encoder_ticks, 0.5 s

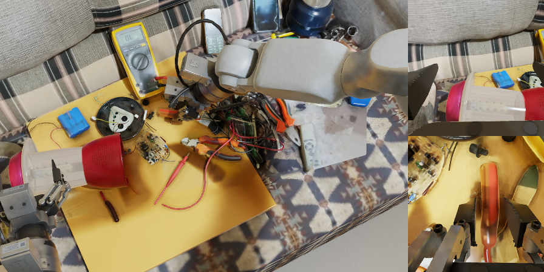R joints 6 62 -81 55 68 -20 -21, 614 -117 19, 28 38 -88, 80 -59 0, 30. L joints 76 -80 -30 -115 -5 25 5, 534 215 238, 94 -13 -30, -15 -99 -2, 98. Camera 123 51 1076, 35 -18 -92, -45 -89 0
2122,2750,1125,2668,2819,1820,1813,30,2918,1143,1708,742,1988,2327,2110,98

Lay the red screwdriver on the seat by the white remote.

2116,2749,1128,2665,2821,1830,1814,8,2918,1143,1708,742,1988,2327,2110,98
